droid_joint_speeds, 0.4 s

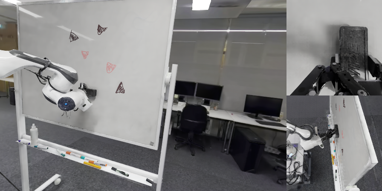R joints -14 -24 -7 -140 110 128 -33, 575 -61 507, 89 46 -2, 2 0 100, 50. Camera -188 -732 699, 93 32 -19, 34 -94 10

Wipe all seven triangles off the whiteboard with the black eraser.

[0.07, -0.16, 0.18, 0.07, 0.03, 0.26, 0.19, 0.89]
